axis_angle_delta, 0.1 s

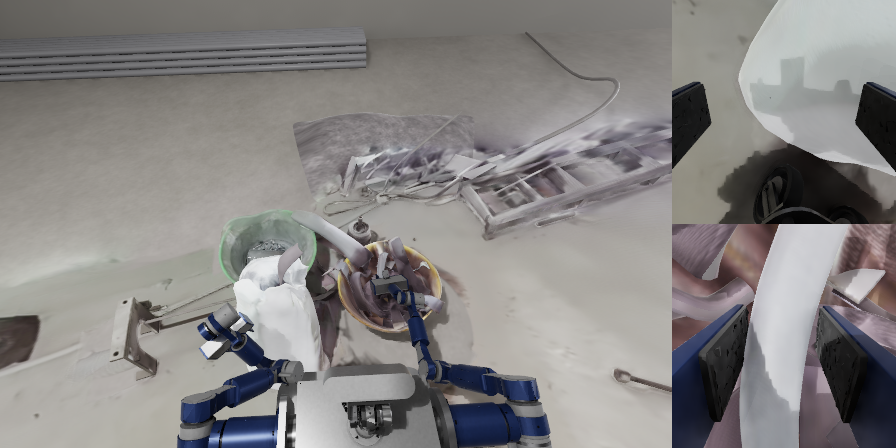R 677 -183 198, 73 9 -68, 13 -99 1, 37. L 327 393 412, 28 -1 -96, 63 -75 20, 86. Camera -89 51 1510, 65 -2 -76, -5 -100 -2

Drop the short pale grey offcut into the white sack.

right position: -0.2 0.1 0.8; rotation: -0.33 -0.63 0.70 0.2; gripper: 0.0
left position: 0.0 0.0 0.0
